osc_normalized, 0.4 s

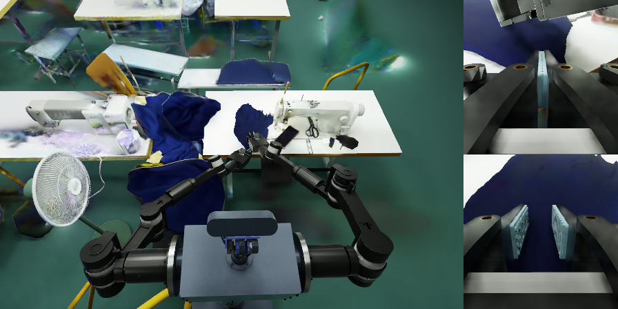R 802 -136 24, 85 15 -50, 17 -99 -1, 24. L 689 -116 21, 73 -48 -48, -51 -86 8, 0. Camera -136 38 1234, 55 -3 -84, -3 -100 2

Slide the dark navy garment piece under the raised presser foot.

[0.011, -0.090, -0.004, 0.009, -0.024, -0.120, 0.37, 0.027, -0.010, 0.000, 0.000, -0.003, -0.004, 1.00]
